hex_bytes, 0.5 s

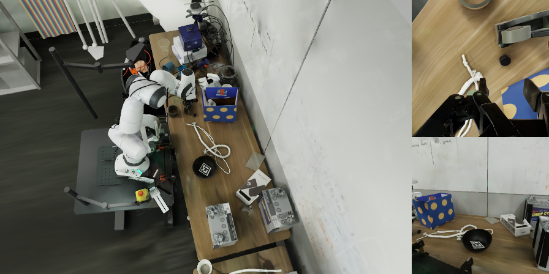R -114 1790 1188, 0 100 -2, 55 2 84, 46. Camera 1980, 0 89 46, 100 0 0

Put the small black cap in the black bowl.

79389DA8980F7F080174C
